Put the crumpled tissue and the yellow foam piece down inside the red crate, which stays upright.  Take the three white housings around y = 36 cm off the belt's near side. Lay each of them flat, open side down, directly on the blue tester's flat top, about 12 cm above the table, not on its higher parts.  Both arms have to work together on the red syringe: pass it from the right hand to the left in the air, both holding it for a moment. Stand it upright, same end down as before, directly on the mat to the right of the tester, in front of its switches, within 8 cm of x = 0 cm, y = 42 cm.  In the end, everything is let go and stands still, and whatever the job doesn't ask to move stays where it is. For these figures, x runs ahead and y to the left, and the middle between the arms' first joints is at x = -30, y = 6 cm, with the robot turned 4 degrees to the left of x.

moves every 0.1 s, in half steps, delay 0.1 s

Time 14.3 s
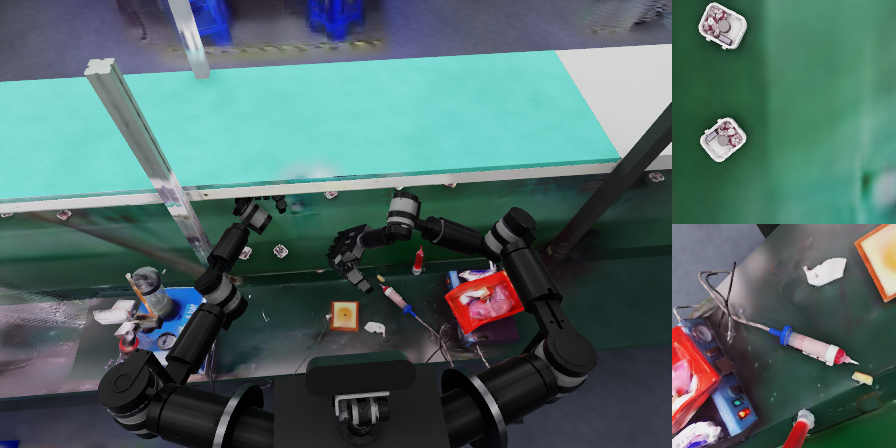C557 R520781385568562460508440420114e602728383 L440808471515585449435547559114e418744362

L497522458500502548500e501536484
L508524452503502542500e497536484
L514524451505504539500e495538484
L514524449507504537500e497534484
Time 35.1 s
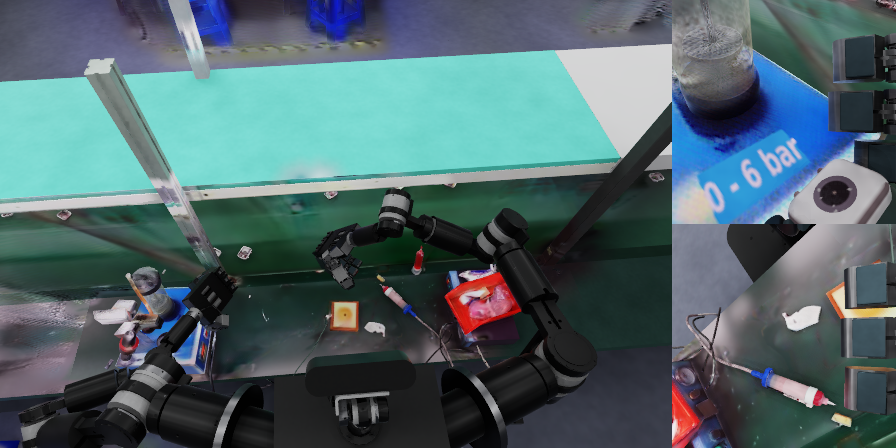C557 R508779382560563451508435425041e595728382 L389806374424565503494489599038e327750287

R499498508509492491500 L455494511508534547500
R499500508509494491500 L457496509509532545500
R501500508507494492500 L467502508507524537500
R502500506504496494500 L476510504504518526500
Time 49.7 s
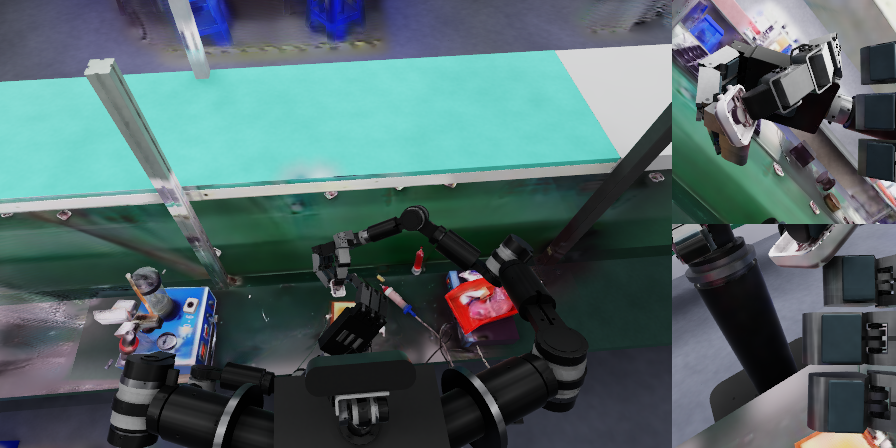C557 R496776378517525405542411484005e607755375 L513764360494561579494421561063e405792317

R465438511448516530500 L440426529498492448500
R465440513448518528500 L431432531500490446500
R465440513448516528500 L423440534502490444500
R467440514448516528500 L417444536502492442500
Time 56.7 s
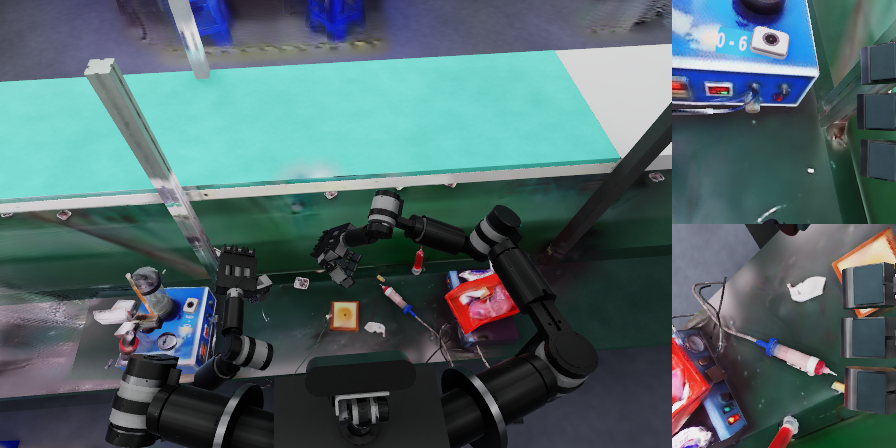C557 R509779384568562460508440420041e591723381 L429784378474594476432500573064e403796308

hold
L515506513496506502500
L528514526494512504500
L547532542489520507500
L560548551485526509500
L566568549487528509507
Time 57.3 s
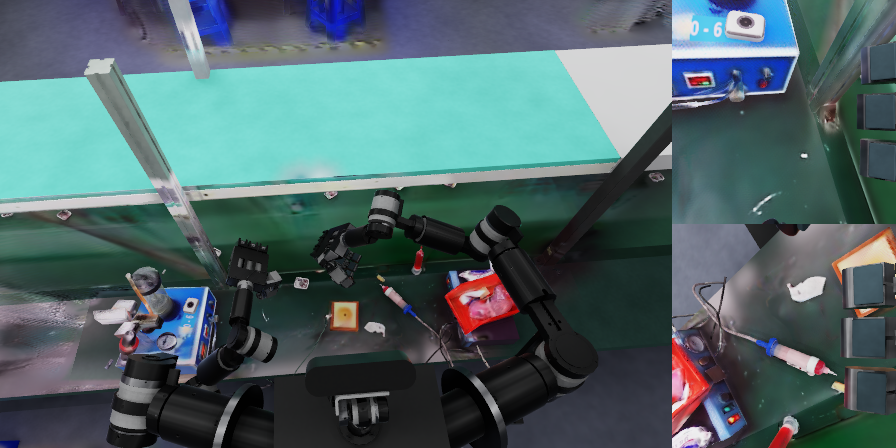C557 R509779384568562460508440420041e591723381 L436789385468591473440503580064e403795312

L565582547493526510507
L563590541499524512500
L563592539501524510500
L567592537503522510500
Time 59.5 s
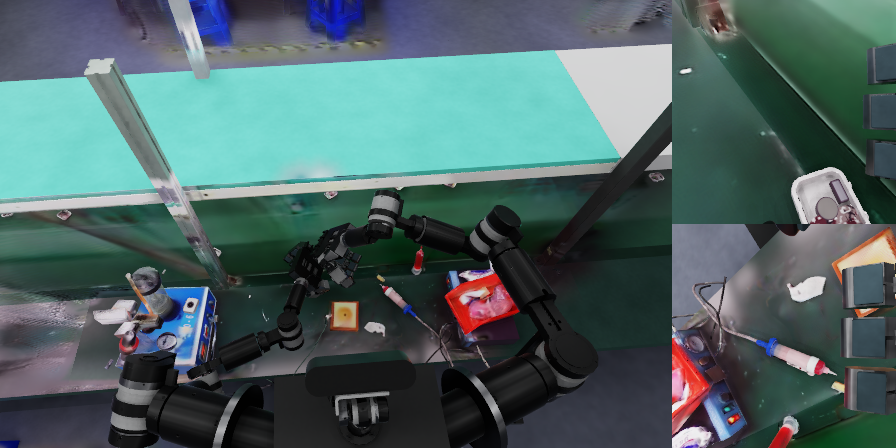C557 R509779384568562460507440420041e591723381 L463836409440579487468491594070e405792318

L498522504
L502514504500500500489
L502510504500500500489
L502508504500502500494
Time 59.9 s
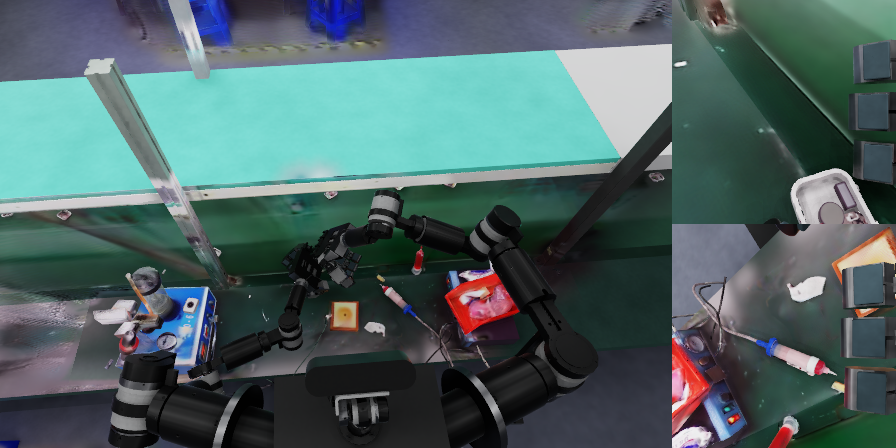C557 R509779384568562460507440420041e591723381 L462840410439578487468491594059e405792319

L502506504500502500490
L500502502500500500490
L500500502500500500488
L502490500
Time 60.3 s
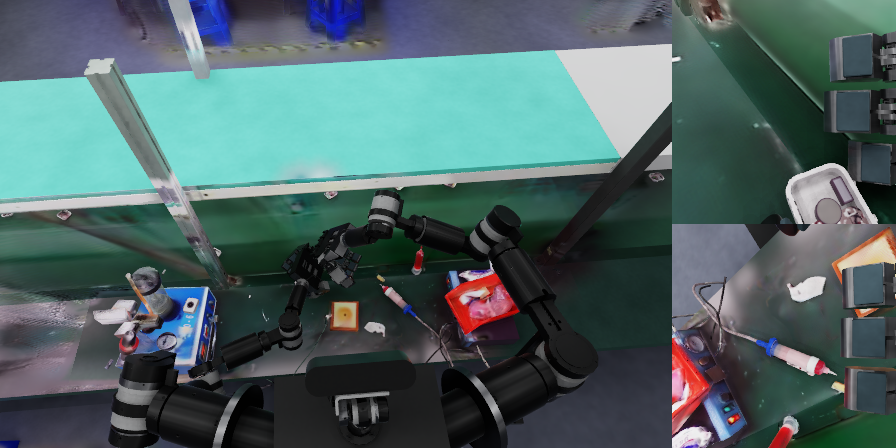C557 R509779384568562460507440420041e591723381 L463841411439578487468491594037e406792319

L504478498
L508464495
L513456493
L513460491
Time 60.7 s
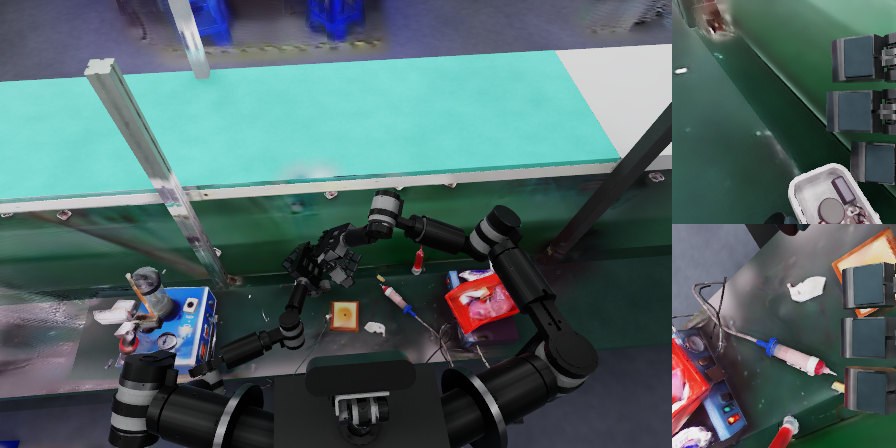C557 R509779384568562460507440420041e591723381 L464836410439578487469491595037e406792319

L513468491
L508482497
L502494500
hold
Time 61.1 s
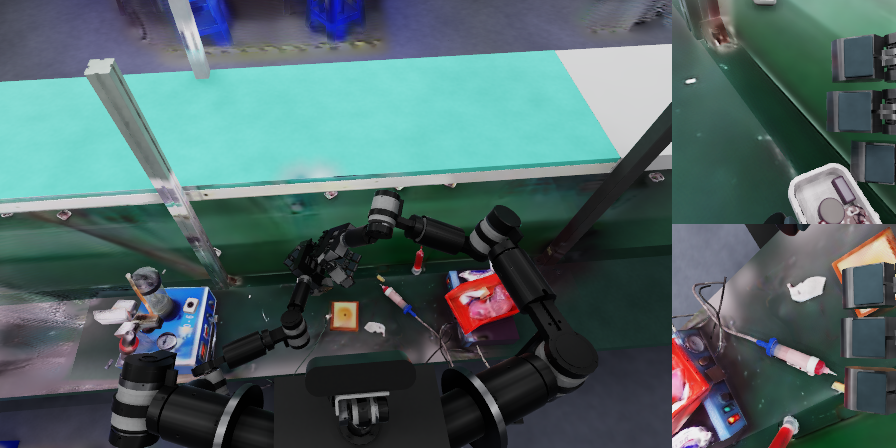C557 R509779384568562460507440420041e591723381 L466830409439578487469491595037e408792319

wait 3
R500500500 L505496482506506504500
R500500500 L511492465511512509500
R500498502 L519488437521522516500
R498500500 L524484418529528520500
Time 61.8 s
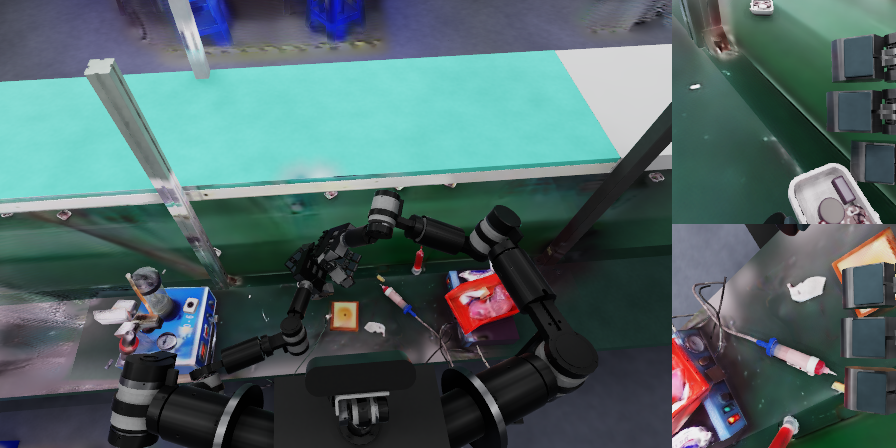C557 R509778384568562460507440420041e591723381 L468828402434575499477481596037e405793315

L533482404532534525500
L540480403534538527500
L551482406532540527500
R500502500 L561484412532540527500
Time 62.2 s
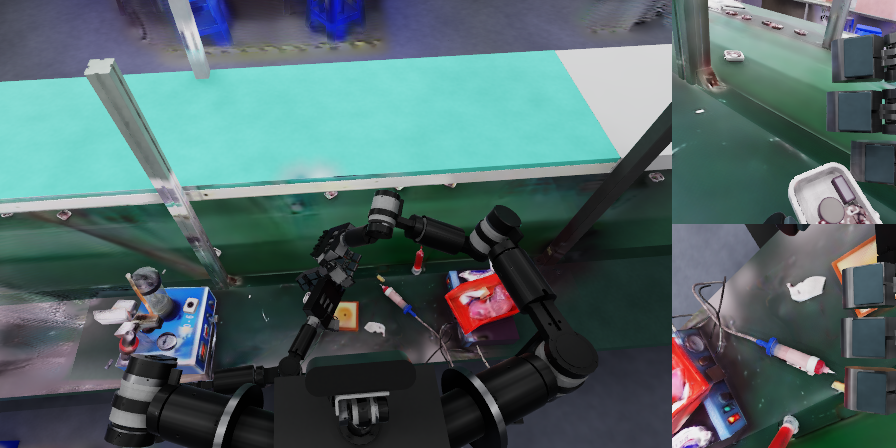C557 R509778384568562460507440420041e591723381 L477823383426557535509457590037e399796307

R500506498 L576486424532542525500
R500510496 L585486432530542524500e507496517
R501520492502500502500 L596484447528542522500
R501528490 L603482462527542518500
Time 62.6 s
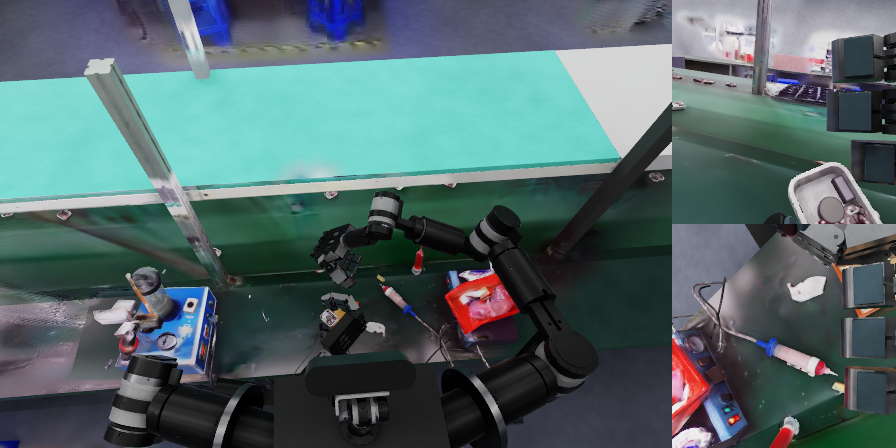C557 R509780383568562460507440420041e591724381 L492821369432536564539445574037e399796307

R503550484502502504500 L598474475521540510500
R504568476502504506500 L591468485518540505500
R506582472504504506500 L569464495514534501500
R504588468503504508500 L546462502512526499500
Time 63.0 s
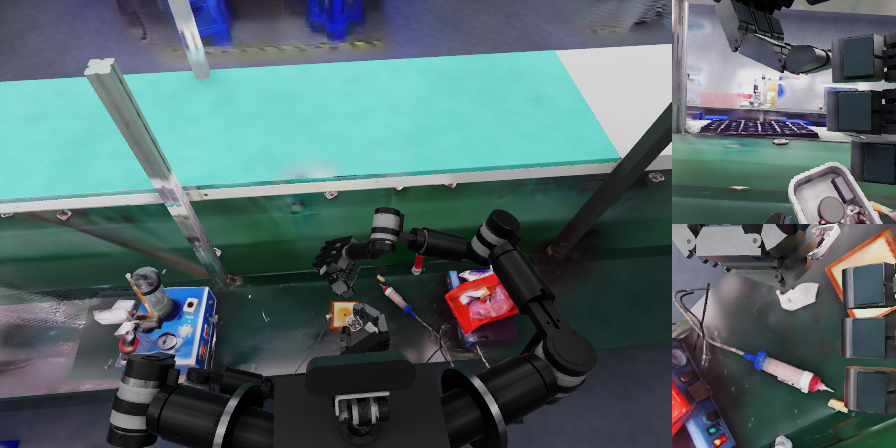C557 R509793378564566459508442419041e595732381 L513815364454520587563438548037e402793316

R506570474504502506500 L526470502508518497500
R505552482 L514480501504512496500
R501526492 L504490502
R500508498
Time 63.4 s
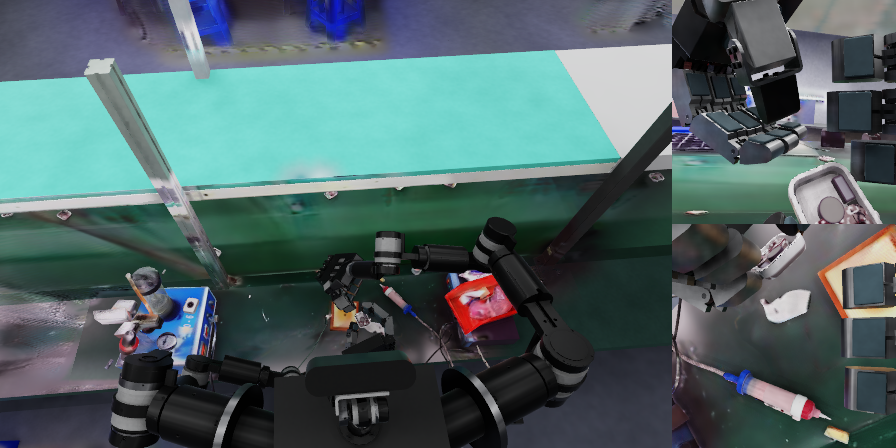C557 R510804375562568460509444418041e598738380 L517810365462517591565435539037e401790322

hold
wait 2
R506506494504500502500
R513514489506500502500
R523524484506498500500
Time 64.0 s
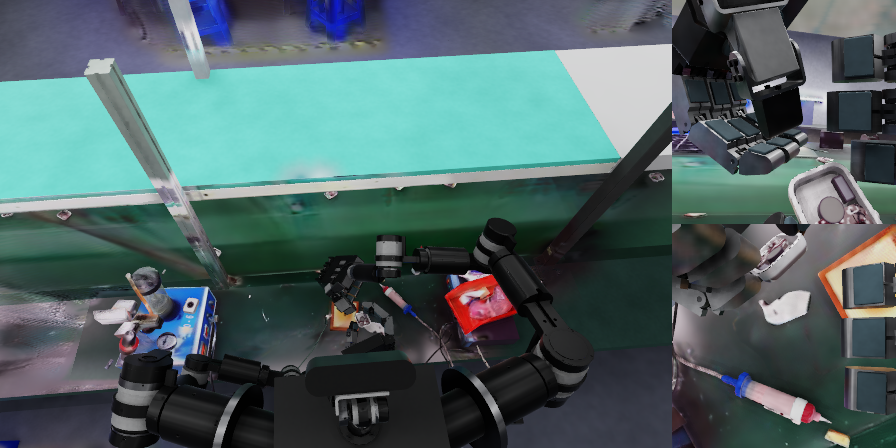C557 R511806373561570461509446417041e599740380 L517810365463517591565435539037e401790323

R530532480506498500500
R527530484
R523526488
R517518493502500500488
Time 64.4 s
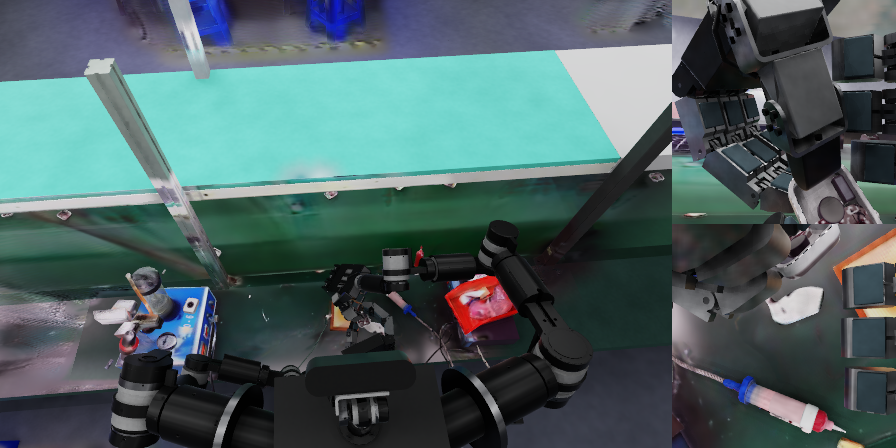C557 R515811370561571464510448415041e603742380 L517810365463517591565435539037e401790323

R510510499502500498488
R504504502500500498490
R500502502500500500486
R500502502500500500495
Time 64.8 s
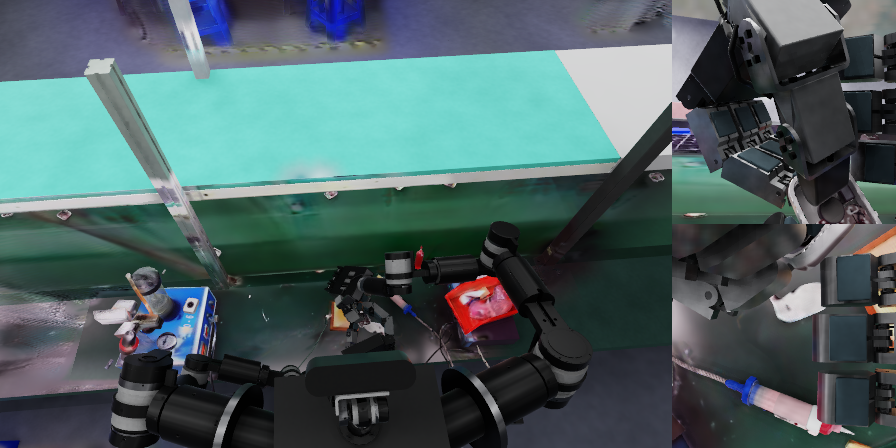C557 R517813369561571464510448415015e604743380 L517810365463517591565435539037e401790323

R500502500500500500493
hold
hold
L500502498500500500515
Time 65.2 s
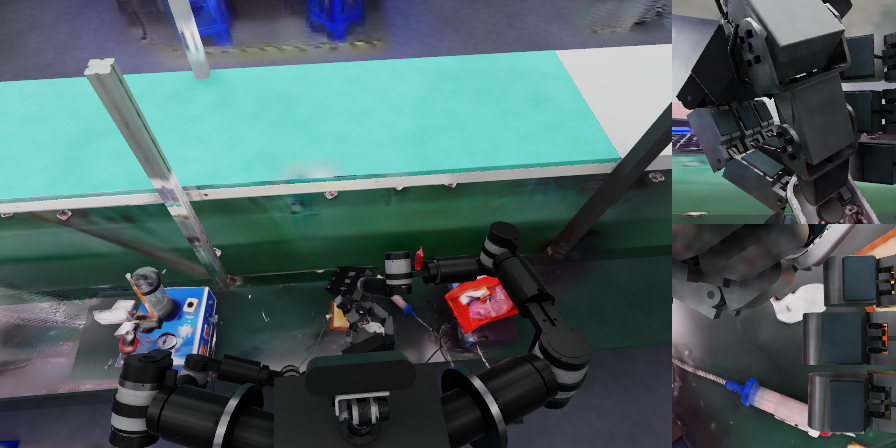C557 R517813369561571464510448415005e604744380 L517810365463517591565435539037e401790323

L498502498500500500515
L502502494500500500519
L507502488500500500515
R498498502 L518502475498500500506
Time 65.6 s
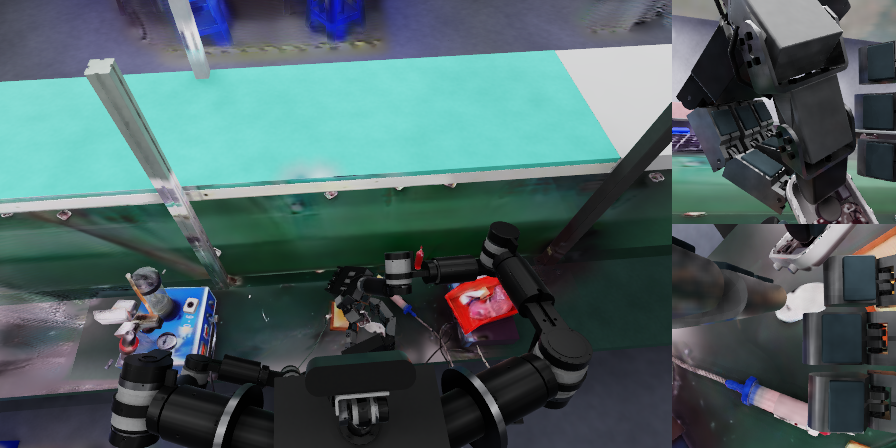C557 R517813369561571464510448415005e604744380 L517810364463517591565435539065e401790322

R498496502498500502500 L529500464
R492484503487504509500 L529490456494500494500
R484472505477506514500 L523480456491498487500
R475454510464510521500 L506462468485498481500
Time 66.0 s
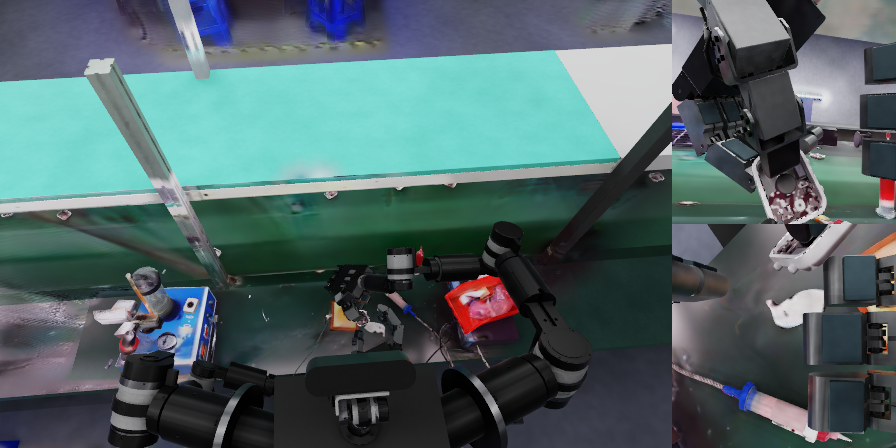C557 R515810370556571457511442419005e608744380 L523808356463522590563434541068e405792318

R467442514456512527500 L496450476482498475500
R465436515452514528500 L487442487482494471500
R463434513450514530500 L482438495484494469500
R463434513450514530500 L478430502485494465500
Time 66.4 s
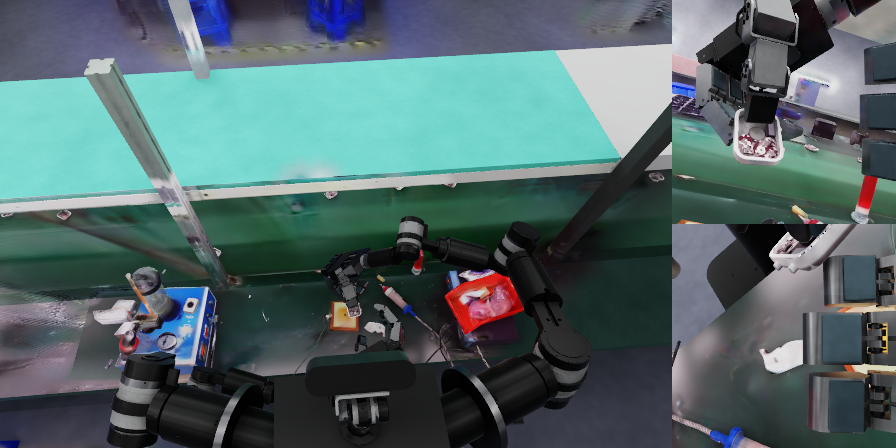C557 R508797373538561431519421441005e614745380 L521796352468541586547428552067e405793315

R463434513448514530500 L475426508487492463500
R463432511448514530500 L471420518489490459500
R461432511448514530500 L466416523489490455500
R461434511450514530500 L460414531492490451500e492492523
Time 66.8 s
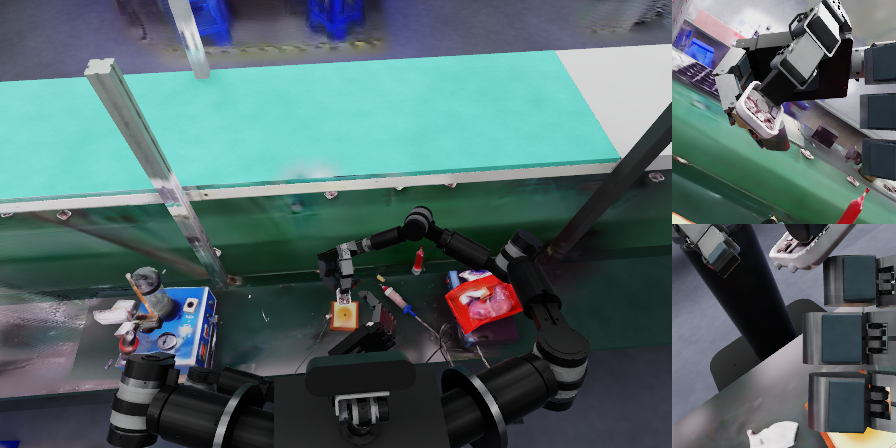C557 R501785376521540411531411467005e614751377 L516782354477556580524424560067e403793316

R463436511450514530500 L453412537494490449500e494490526
R465438511452512530500 L447412540498488448500
R463438511452512528500 L443416538498488444500
R465438509454512527500 L437420539498488442500
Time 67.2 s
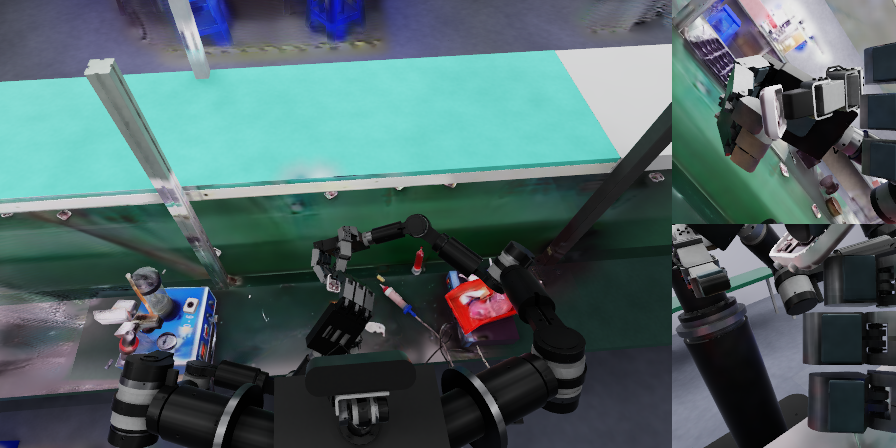C557 R494772379506509401549413495005e610759373 L506764361495565576490424565067e402792319

R467442510456512527500 L435426539500490442500
R467446510458512527500 L433432537502492442500
R469446510460510525500 L431436535502492442500
R471450508462508523500 L433442533500492446500
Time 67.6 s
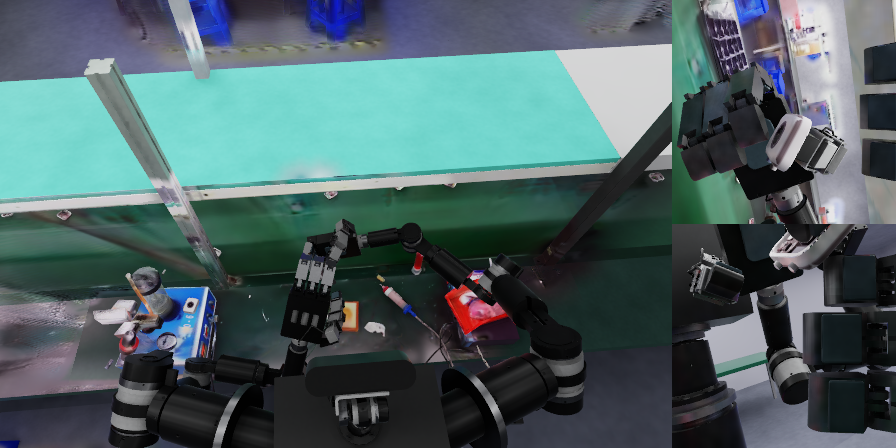C557 R486758381499475403567428518005e603768367 L491748370522561576451440563067e402791321

R473454508464508521500 L437446531500494448500
R479466506473508516500 L452460522501496462500
R486476505481506511500 L467474515502498474500e507494513
R494490502492502505500 L485488507501500486500e505494510
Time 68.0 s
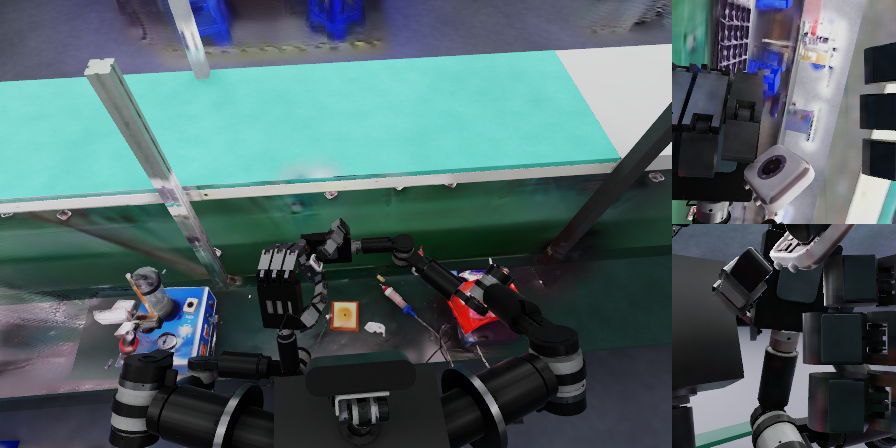C557 R482751383497455411576441527005e599772362 L480739375537552577434457561068e404790322

R498496500 L494496502
hold
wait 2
L504508506
L507516513
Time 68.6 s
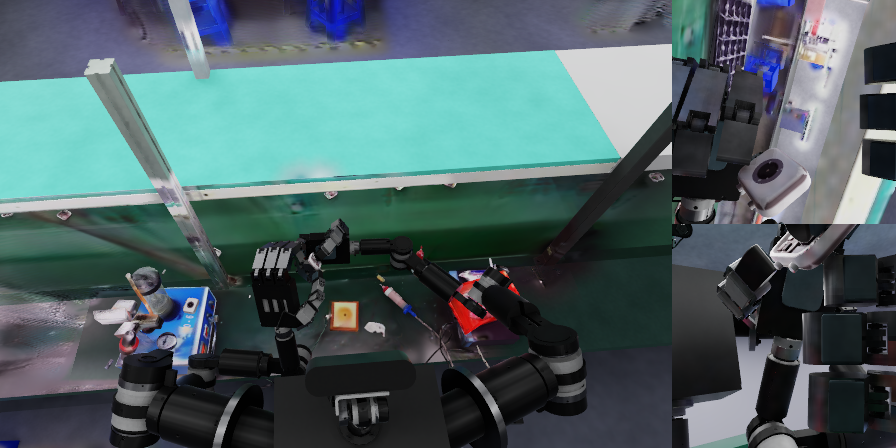C557 R481751383498454411577442528005e598773362 L480739376537551577433458561068e404790324

L509528519500498500500
L510534523
L510532525498496500500
L506530525
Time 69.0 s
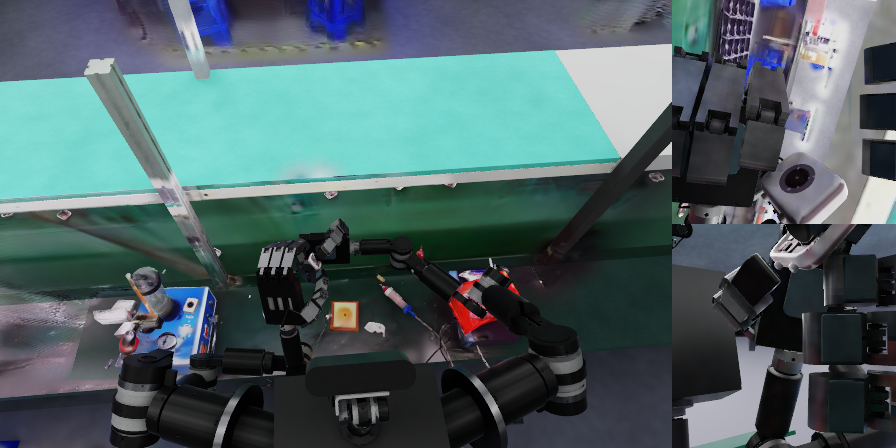C557 R481751383498454411577442528005e598773362 L482744379537551578432458560068e405789324

L505520518500500500490
L501512514500500500490
L499504508500500500492
L498500504500500500488
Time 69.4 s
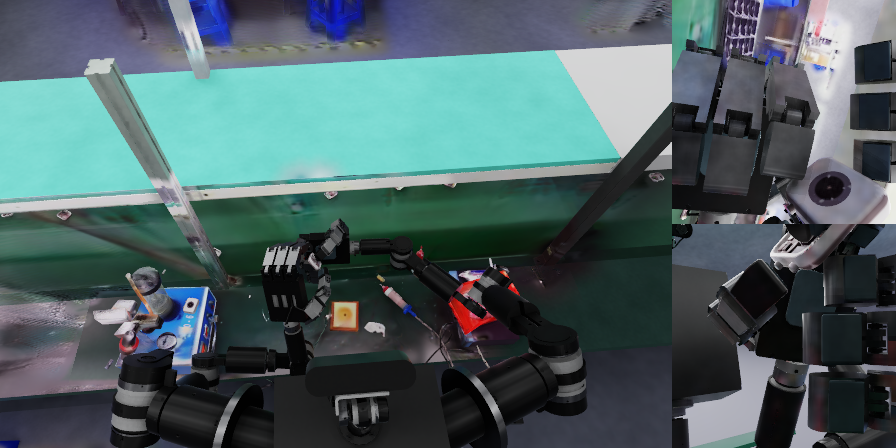C557 R481751382498456410577442527005e598773362 L483748383537551577432458560044e406789324

L498500502500500500490
L498500502500500500487
L498500502500500500496
L498500500500498500494
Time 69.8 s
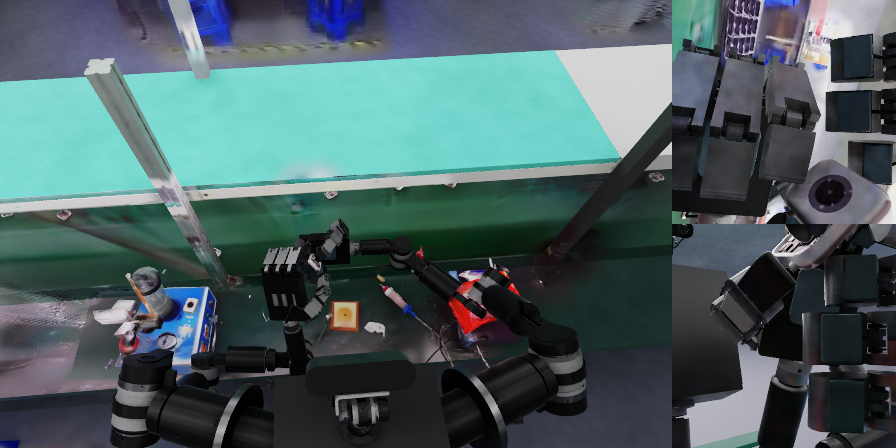C557 R481751382498455411577442528005e598773361 L483748383537552577432458561030e406789324

hold
hold
hold
hold
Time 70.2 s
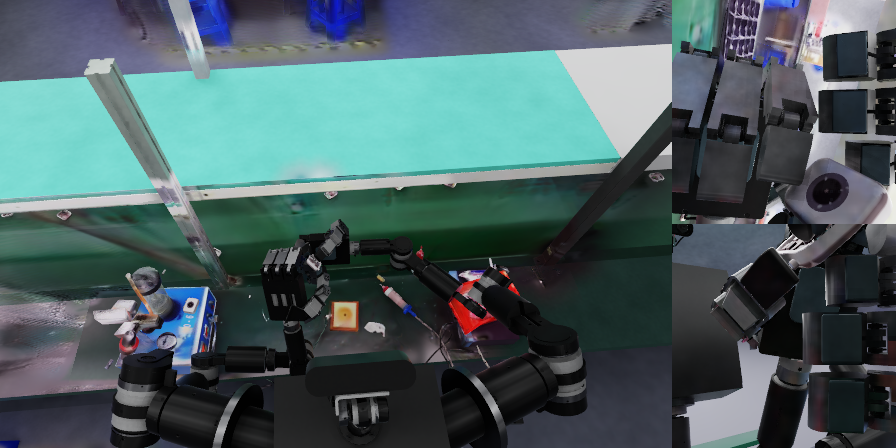C557 R481751382498455411577442528005e598773361 L483748383537552577432458560028e406789324

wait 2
R500500500500500500505
R502500500500500500505
R504498502500500500515
R504498502500500500514
R504498502500500500517
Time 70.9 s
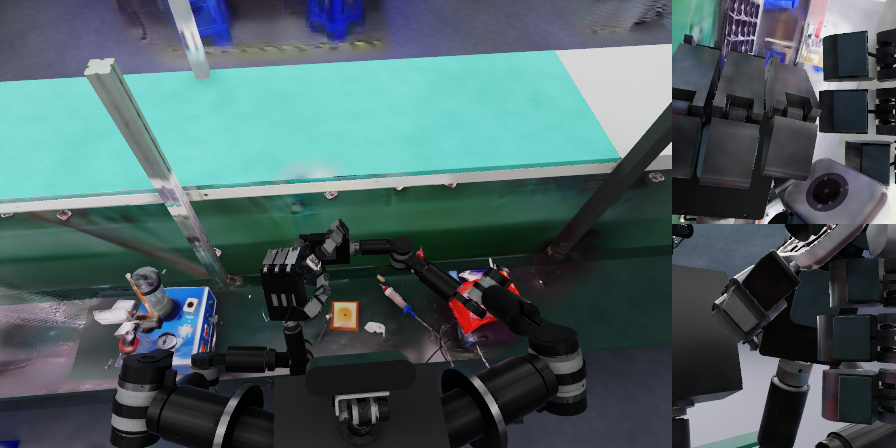C557 R482751383498454411577442528021e598773362 L483748383536552578432458560028e406789324

R504498504500500500514
R505504512500500500511
R504508520500500500505
R502514530
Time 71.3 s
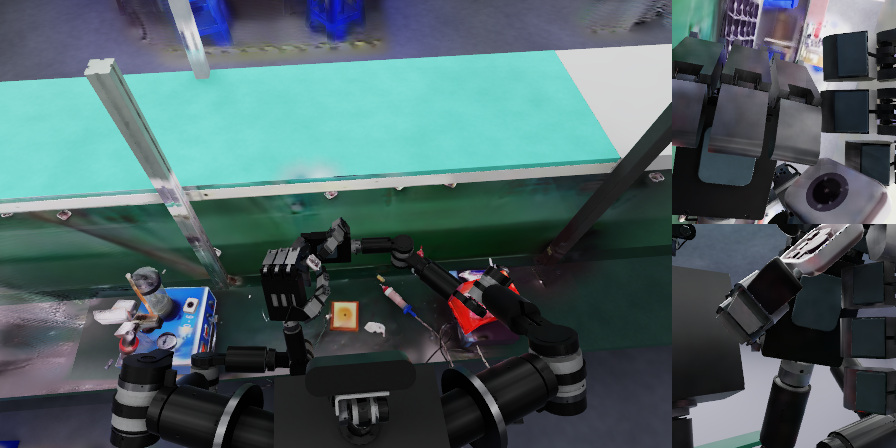C557 R483751386497454411577442528040e597772362 L482748383536551578432458560028e406789324

R501516536
R500514530
R498508522
R499504510
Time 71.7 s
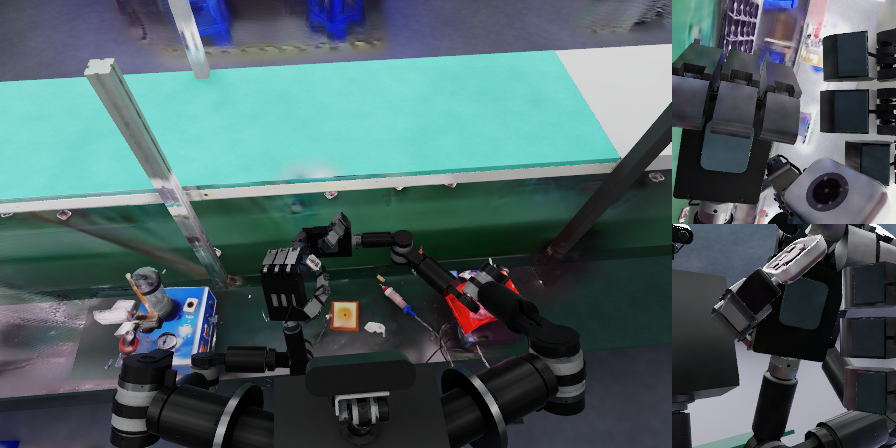C557 R483754392498454411577442528040e593769364 L483748383536551578432458560028e406789324

hold
hold
hold
R506504496504500498500 L490502495500494506500
R511508493508500497500 L483506489499488512500
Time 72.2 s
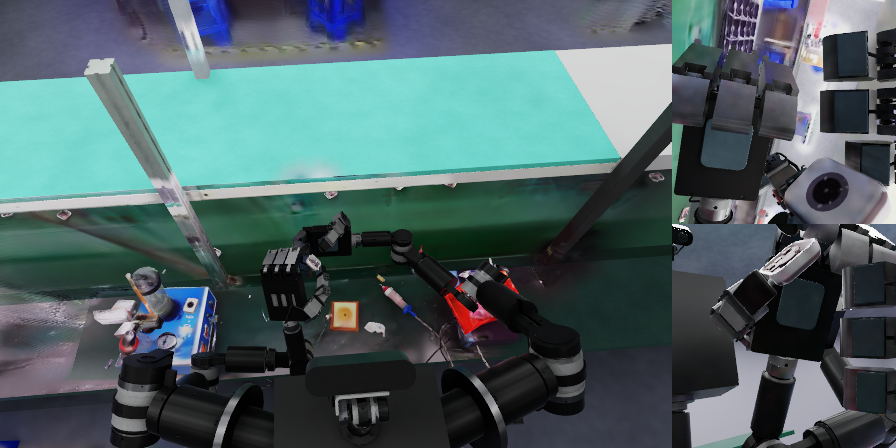C557 R483755392498454411577442528040e592768364 L482748383535552578431457559028e406789324

R519516487517498493500 L470510478496478522500
R525522482523498492500 L456514471494470530500
R530526480527498490500 L448516466492464531500
R532528478527500488500 L444520466489460533500
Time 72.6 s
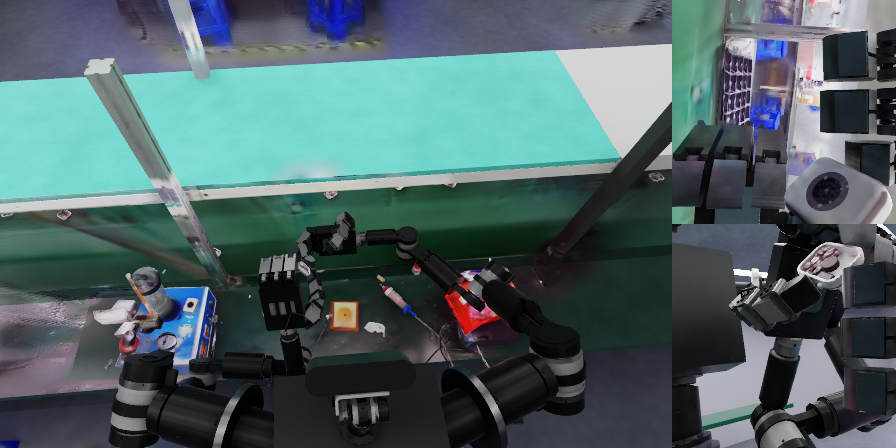C557 R488757389498468405573435520040e600769365 L472751378504560580430445545028e404792319

R532528478529500486500 L440522465485460533500
R532530478531498486500 L436524469483460533500
R530528478531498484500 L430526477479460533500
R528526478531498482500 L425528480476460530500
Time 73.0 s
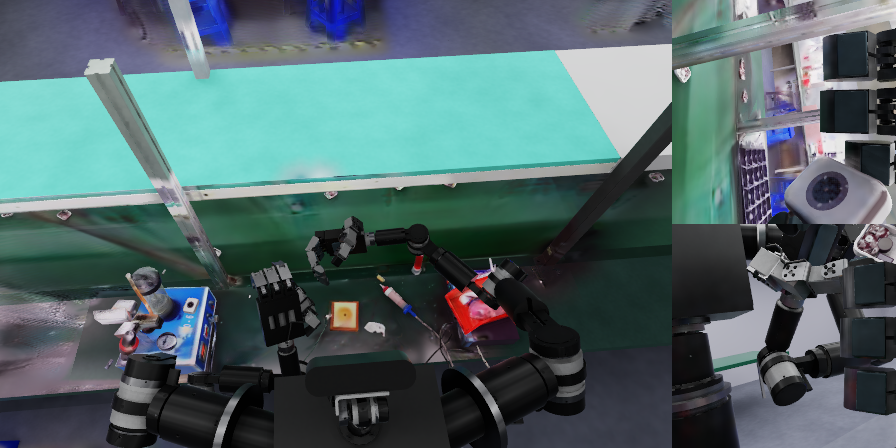C557 R493763384497487401567426507040e609768367 L460755372469565570433433532028e404794312

R524526480533498483500 L417534488472462528500
R521526482536498481500 L410540495470462526500e484506477
R517526483536498479500 L405544505468466524500e473504484
R515524485536498479500 L401548510464468523500
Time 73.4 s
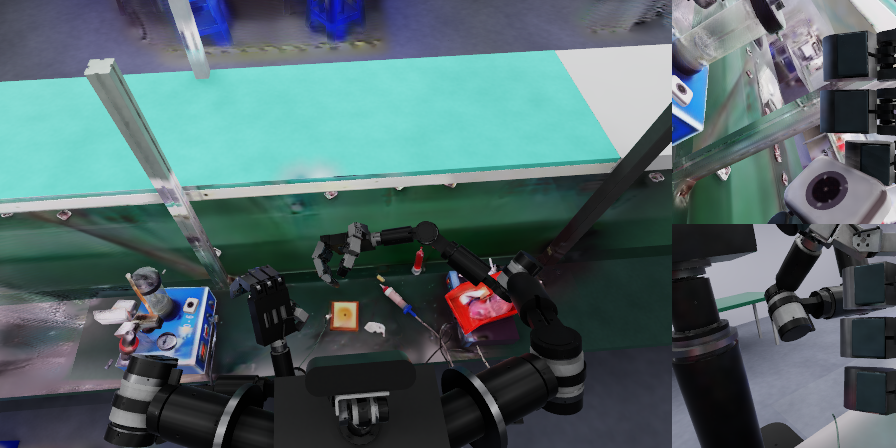C557 R498768379498512401556418489040e618763371 L442762370438566542439426528028e401796305

R511520489536496479500 L398552518462474521500
R509520491534496477500 L398552522461480517500
R506516494534496475500 L398554524459488517500
R504516496534494473500 L400556526459494515500
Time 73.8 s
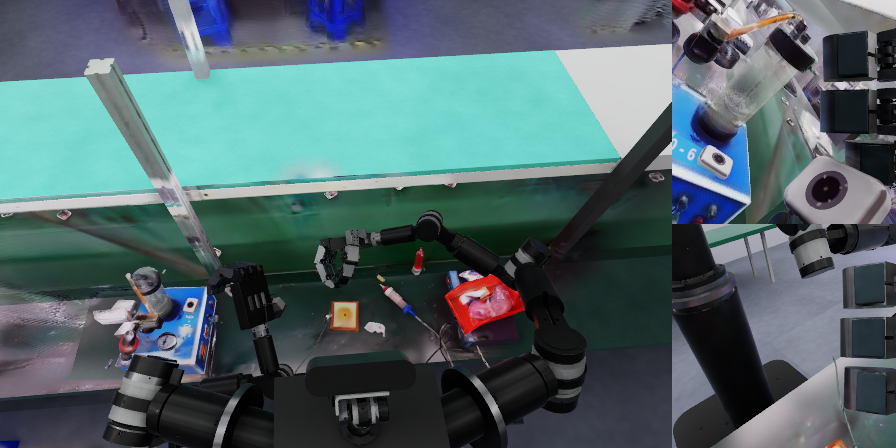C557 R500772377505536407543415469040e621754376 L420773373423563511445426539028e391796301

R502512502534492471500 L402558523457504515500
R502512502534490471500 L404560517453510514500
R504510506532488470500 L413558507453518516500
R505508508531488468500 L420556500453526516500e367436482
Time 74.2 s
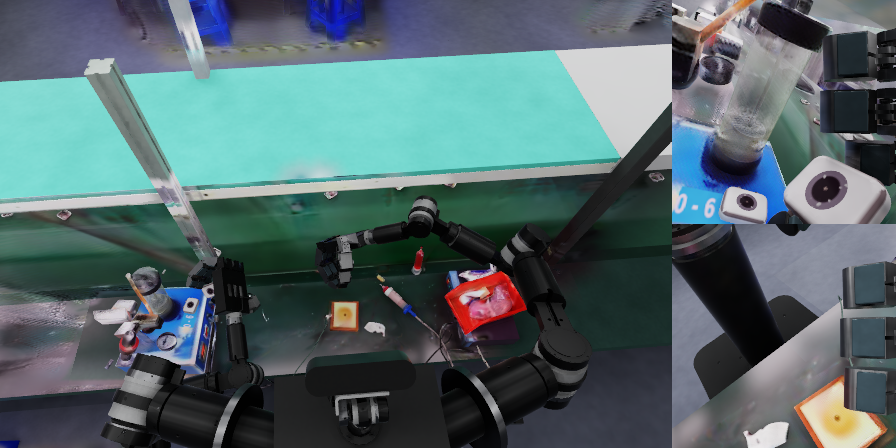C557 R501775377523556420526418449040e614741381 L398786378416553494457440567028e367789296

R507506511531488468500 L435550485455534517500e359416481
R509506513528486470500 L446546476458538519500
R513506513526486472500 L458540467462540521500
R513506513524486474500 L465536459464542521500
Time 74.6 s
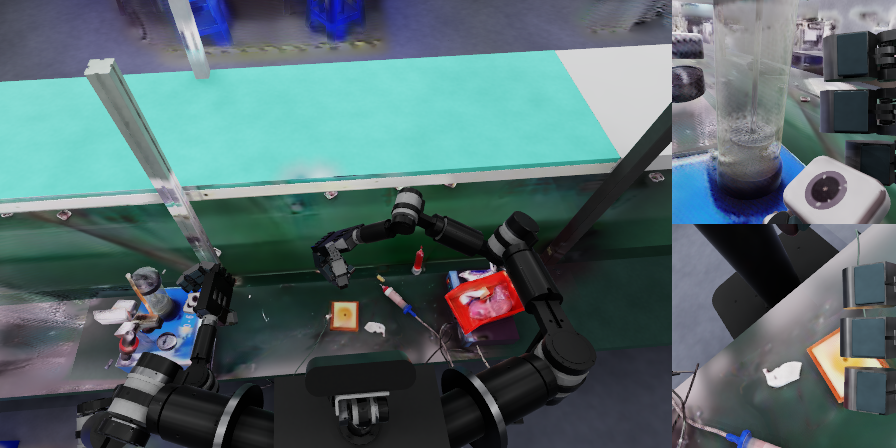C557 R503776379541563434515425436040e604732383 L387795375409542501481457588028e343772293

R515506513522486476500 L474532452468544520500
R517504513522486476500 L478528450470546522500
R517504513520486477500 L484524451474546522500
R515504513517488481500 L488522453478542522500
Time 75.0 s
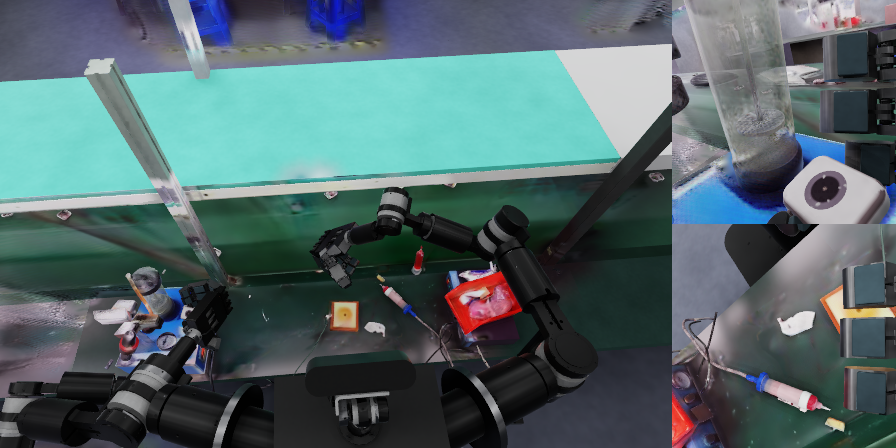C557 R506778382559564450509434426040e596725382 L382802365408532521515479597028e324738297

R511504511513492487500 L491524463487534517500e502404558
R508504507509494491500 L494526473491524511500
R504502502504496494500 L497520490495512508500
R502500500 L498518496
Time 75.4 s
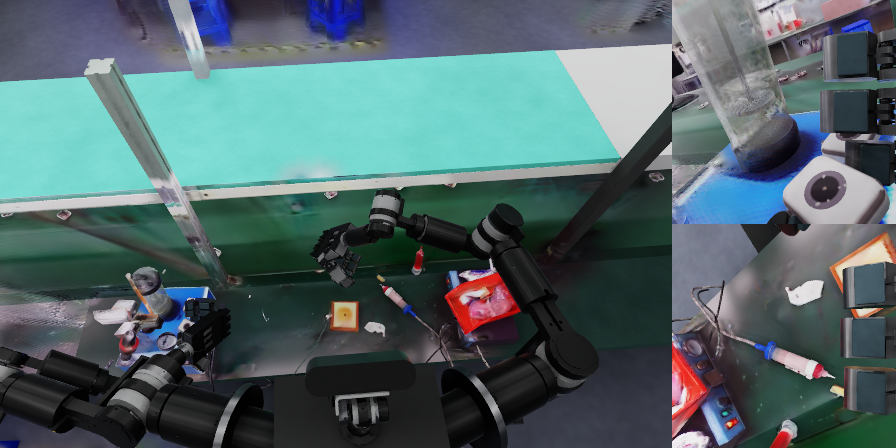C557 R508778384567562460508440421040e592722381 L381807358411525539538491592028e323719307

L500512498500500500508
L500506500500500500508
L498502498500500500513
L498500496500500498513
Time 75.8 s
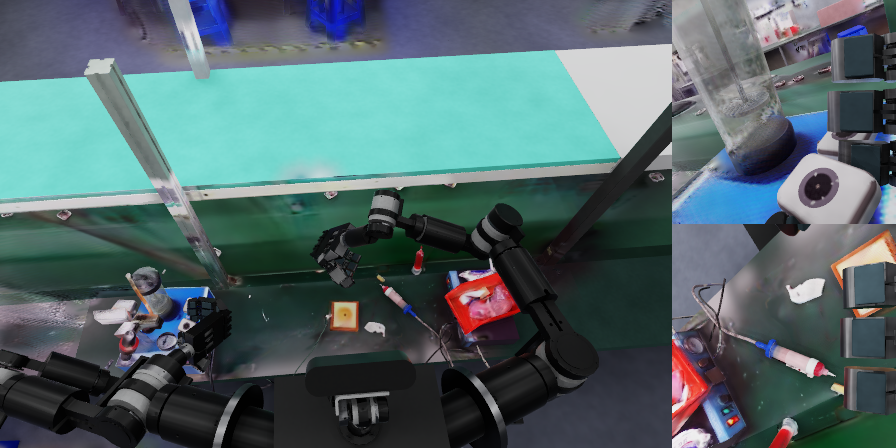C557 R508778384567562460508440421040e591721381 L381808359411524540538490592039e323720307

L498496494498500500512
L498494494498500500507
L496492494500500500509
L496490494500500500507
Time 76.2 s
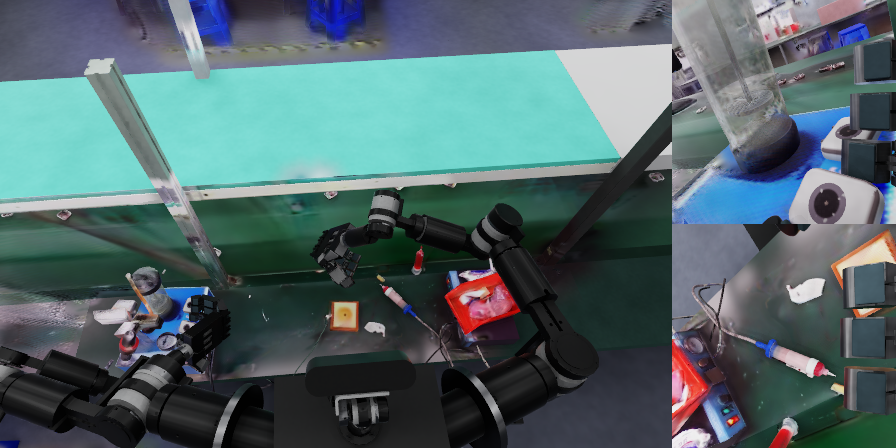C557 R508778384567562460508440421040e591721381 L381807357411525539538490592059e323717309

L498486496
L500480498e509478535
L500480500e511478539
L498486494
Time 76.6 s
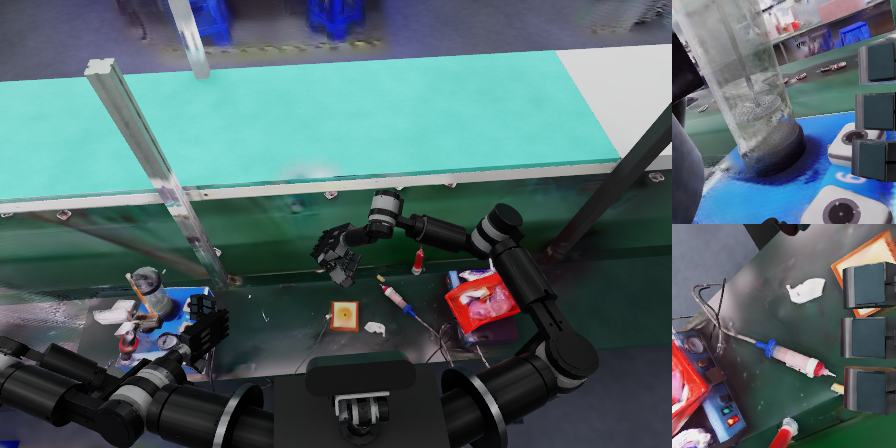C557 R508778384567562460508440421040e591721381 L381804357412526539538490592062e324714312

L500492498
hold
hold
hold
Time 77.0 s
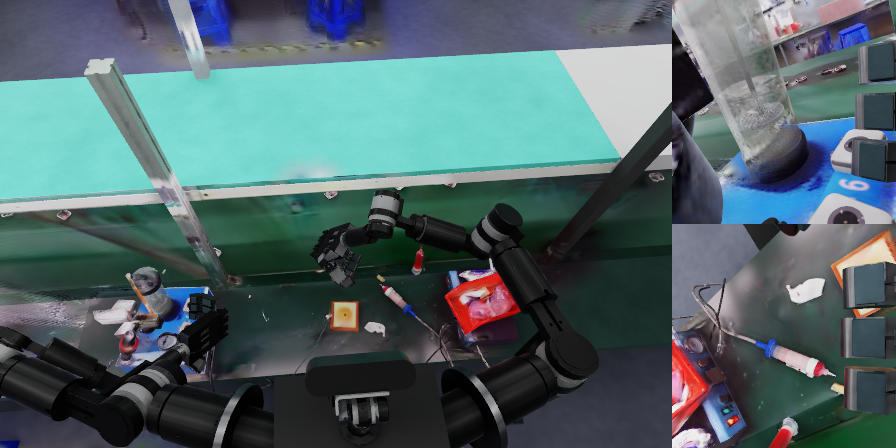C557 R508778384567562460508440421040e591721381 L380802356412526539538491592062e325713314

hold
L504496502506498498500
L508494505510494497500
L519492510517490493505
L527488516525486492505
L540492525527482488505e512660373
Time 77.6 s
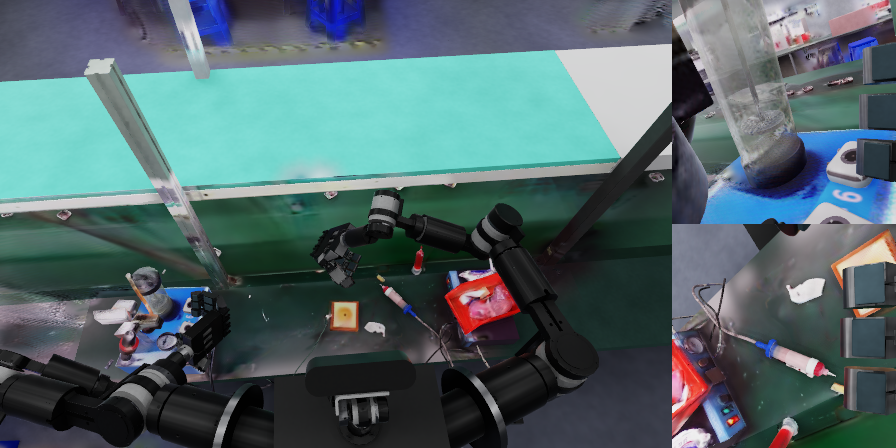C557 R508778384567562460508440421040e591721381 L383801358410524537533481592066e324726304

L551496536527480484506
L564506551526478480500
L575512562524478480505
L583522575519480481508
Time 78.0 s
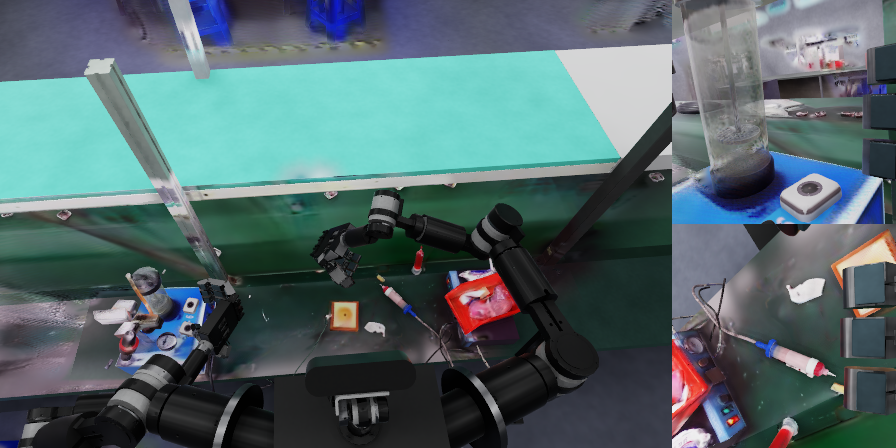C557 R508778384567562460508440421040e591721381 L394800367408526529517460590072e333759285

L584526583517480481500
L582530587513480481500
L577532590509480483500
L573536594505478484507
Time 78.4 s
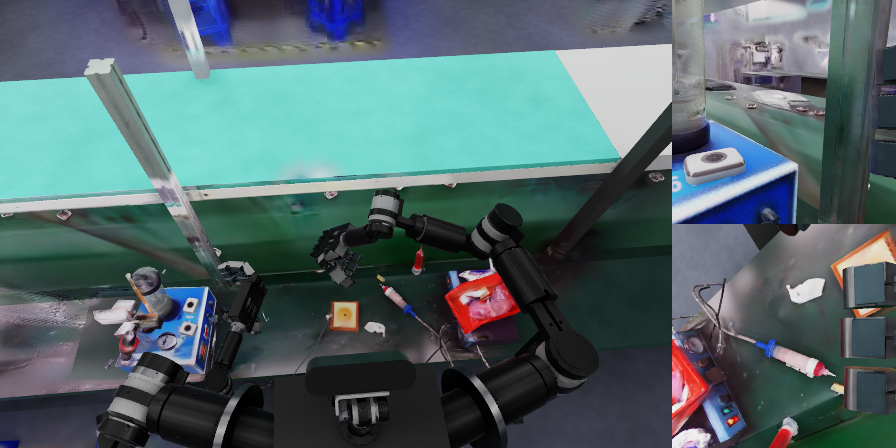C557 R508778384567562460508440421040e591721381 L410807383408535519498450586078e359785289

L569538596503478484507
L556538601499476484500
L546538604497474484500
L526538606493468481500
